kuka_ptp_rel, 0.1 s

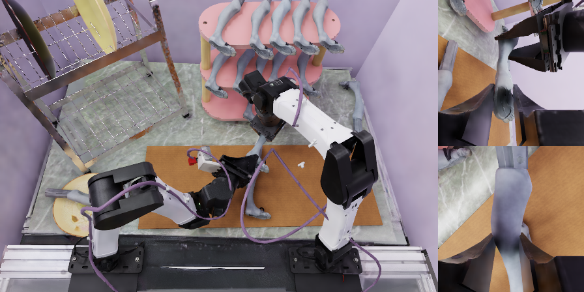R joints 30 107 94 -68 24 71, 344 -146 137, 33 -28 -90, -67 -74 -2, 29. L joints -70 108 41 63 -48 -75, 254 -96 144, 92 -38 -6, -7 -31 95, 25. Camera -184 19 944, 52 -2 -86, 0 -100 3

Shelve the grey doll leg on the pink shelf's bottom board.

R: GRIP(0.0)
L: PTP_REL {A1 0.07, A2 0.13, A3 -0.08, A4 0.50, A5 0.08, A6 -0.26}
L: GRIP(0.0)
